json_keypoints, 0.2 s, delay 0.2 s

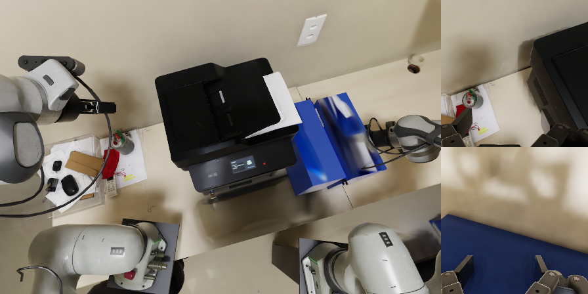R 526 -515 75, 11 60 -79, -88 -32 -36, 80. L 354 395 587, 48 -3 -88, -1 -100 3, 88. Camera 71 2 1114, 34 9 -93, 10 -99 -5
{"right": {"points": [513.0, -587.6, 169.6, 569.9, -499.5, 92.8, 482.5, -531.3, 56.5]}, "left": {"points": [295.9, 397.9, 691.7, 353.2, 340.8, 588.1, 354.0, 448.3, 585.1]}}

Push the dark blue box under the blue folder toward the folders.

{"right": {"points": [524.6, -621.3, 243.6, 581.1, -532.6, 167.3, 493.7, -564.3, 131.0]}, "left": {"points": [295.9, 397.9, 691.8, 353.2, 340.5, 588.1, 354.0, 448.6, 585.1]}}
